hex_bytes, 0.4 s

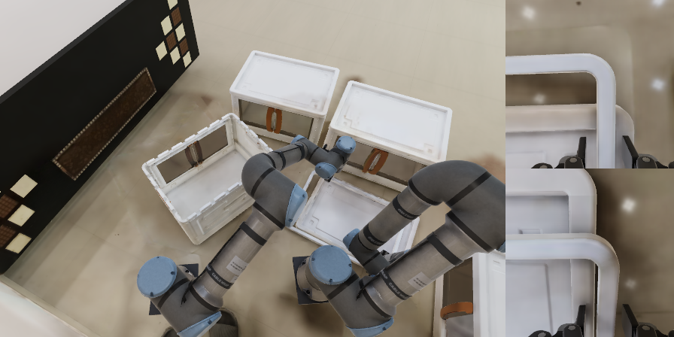R 474 1245 277, -12 98 14, -51 6 -86, 36. L 357 1238 720, -2 100 8, 51 -6 86, 36. Camera 1280, -2 85 53, 100 2 0

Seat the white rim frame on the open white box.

7FD7F57E07FC8047FAFF27FD8098117F77FD801FF2
